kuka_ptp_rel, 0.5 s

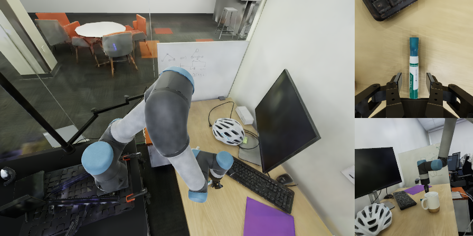R joints -209 -50 118 -157 -90 -38, 520 -136 38, -1 0 -100, 16 -99 -1, 42. Camera 199 -349 913, 24 63 -74, 95 -30 5

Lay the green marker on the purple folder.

PTP_REL {A1 0.00, A2 1.42, A3 -0.26, A4 -1.17, A5 0.00, A6 -0.01}
GRIP(41.8)
